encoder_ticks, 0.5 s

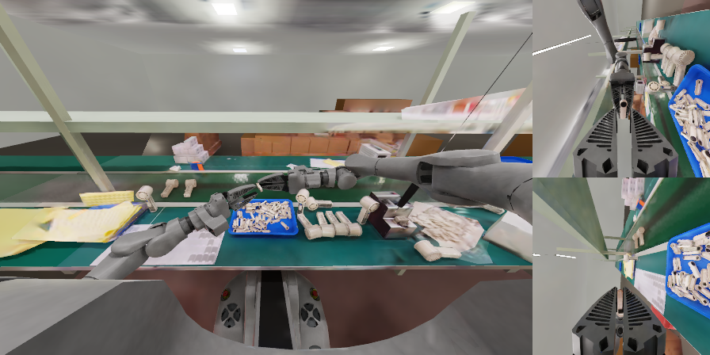R joints -6 -42 -102 -60 135 -58 44, 299 45 262, 5 99 -13, 5 -13 -99, 13. L joints 97 40 -1 -102 52 -47 11, 255 78 256, 58 -80 13, 6 -12 -99, 30. Base. Camera -238 27 601, 87 0 -50, 0 -100 0
1982,1574,888,1367,3579,1390,2546,13,3149,2502,2040,889,2643,1512,2168,30,0,0,2048

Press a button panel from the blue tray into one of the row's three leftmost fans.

1982,1574,888,1367,3579,1390,2546,0,3113,2497,2060,919,2677,1503,2198,30,0,0,2048
